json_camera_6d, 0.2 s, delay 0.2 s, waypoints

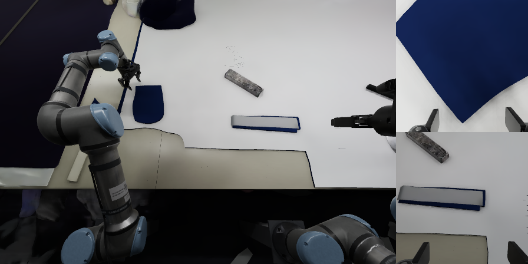R 465 -32 524, 4 -4 100, 100 -2 -4, 88. L -392 -291 1044, 11 49 86, -54 76 -36, 78. Camera 875, -1 -42 -91
{"right": {"position": [0.465, -0.032, 0.524], "rotation": [-0.022, -0.999, -0.040, 0.999, -0.021, -0.036], "gripper": 0.088}, "left": {"position": [-0.392, -0.291, 1.044], "rotation": [0.832, 0.431, -0.349, -0.543, 0.758, -0.362], "gripper": 0.078}}

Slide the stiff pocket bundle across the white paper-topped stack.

{"right": {"position": [0.368, -0.024, 0.613], "rotation": [-0.541, -0.828, 0.147, 0.832, -0.552, -0.045], "gripper": 0.074}, "left": {"position": [-0.389, -0.275, 1.079], "rotation": [0.855, 0.450, -0.258, -0.518, 0.774, -0.365], "gripper": 0.078}}
